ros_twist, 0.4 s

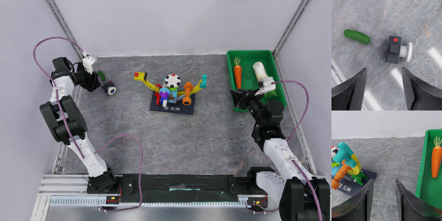R 340 -237 218, 94 34 -2, 32 -91 -25, 33. L 478 417 120, 67 -42 -62, -59 -80 -9, 55. Camera -149 24 948, 48 4 -88, 1 -100 -4

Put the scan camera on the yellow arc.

right_twist: {linear: {x: -0.049, y: -0.017, z: -0.032}, angular: {x: -0.13, y: -0.24, z: 0.30}}
right_gripper: {position: 0.033}
left_twist: {linear: {x: -0.004, y: 0.010, z: -0.055}, angular: {x: 0.09, y: 0.27, z: -0.20}}
left_gripper: {position: 0.055}
